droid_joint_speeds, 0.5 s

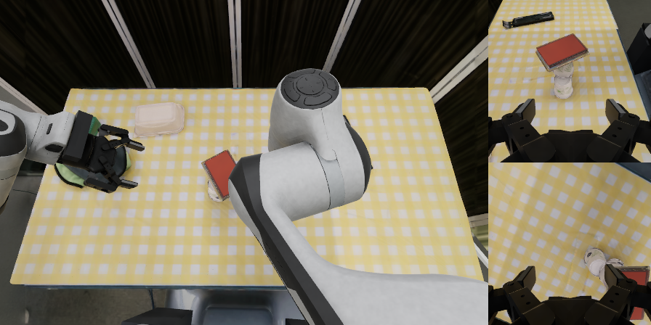R joints 15 -12 5 -136 -1 125 124, 443 -93 271, 2 -4 -100, -53 85 -4, 85. L joints 15 -9 6 -137 -43 106 84, 435 251 275, 3 -71 -70, -100 -4 1, 85. Camera 224 -20 867, 37 4 -93, 7 -100 -1

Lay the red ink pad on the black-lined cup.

[-0.01, 0.01, 0.02, 0.01, 0.00, -0.01, 0.01, 0.00, 0.00, 0.00, 0.00, 0.00, 0.00, 0.00, 0.00, 0.01]
